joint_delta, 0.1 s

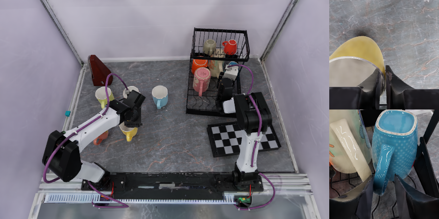R joints 7 120 55 55 26 4, 532 -308 84, 94 -31 -16, -32 -95 -1, 33. L joints -33 83 59 -46 -12 -31, 253 161 99, 38 -1 -92, -1 -100 1, 7. Camera -154 -20 965, 49 5 -87, 1 -100 -5

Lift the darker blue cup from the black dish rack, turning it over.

R467504476526474490493 L504509468532508507493
